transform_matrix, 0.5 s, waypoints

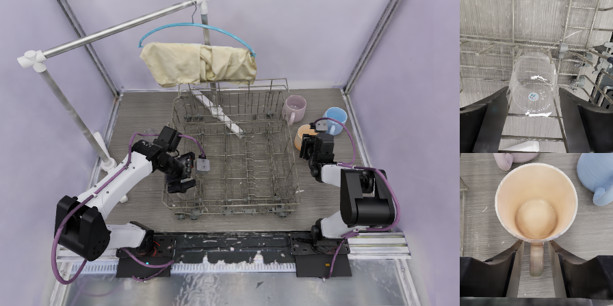R 375 -319 59, 85 -4 -52, -5 -100 1, 37. L 206 167 122, 4 -44 -90, -100 -8 -1, 70. Camera -161 -8 953, 50 1 -87, -1 -100 -2
right matrix: 0.519 -0.047 0.854 0.375 -0.018 -0.999 -0.044 -0.319 0.855 0.008 -0.519 0.059; gripper: 0.037
left matrix: 0.072 -0.996 0.044 0.206 -0.893 -0.084 -0.443 0.167 0.445 -0.007 -0.895 0.122; gripper: 0.070

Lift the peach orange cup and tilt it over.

right matrix: 0.518 -0.055 0.853 0.376 -0.027 -0.998 -0.047 -0.319 0.855 0.001 -0.519 0.059; gripper: 0.000
left matrix: 0.069 -0.997 0.038 0.205 -0.896 -0.079 -0.437 0.167 0.439 -0.004 -0.899 0.118; gripper: 0.028
